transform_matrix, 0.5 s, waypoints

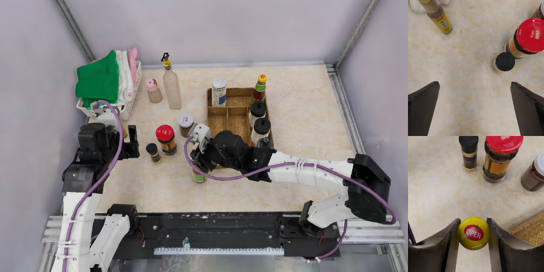R 192 74 178, 40 80 -45, 89 -45 0, 31. L 217 305 230, 82 1 -58, 0 -100 -1, 88. Camera -175 13 952, 50 4 -87, 1 -100 -4
right matrix: 0.201 0.893 0.402 0.192 0.400 -0.449 0.799 0.074 0.894 0.000 -0.448 0.178; gripper: 0.031
left matrix: 0.579 0.003 0.815 0.217 -0.003 -1.000 0.006 0.305 0.815 -0.006 -0.579 0.230; gripper: 0.088

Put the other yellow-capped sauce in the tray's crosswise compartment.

right matrix: 0.180 0.890 0.418 0.195 0.347 -0.455 0.820 0.079 0.920 -0.003 -0.391 0.235; gripper: 0.000
left matrix: 0.580 0.003 0.815 0.217 -0.003 -1.000 0.006 0.305 0.815 -0.006 -0.580 0.230
